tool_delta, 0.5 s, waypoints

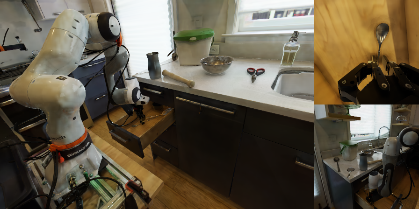R -197 662 909, 3 100 2, -51 0 86, 22. Camera 369, -7 50 86, 99 13 0

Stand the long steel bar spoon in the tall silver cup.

R500500506500500501478
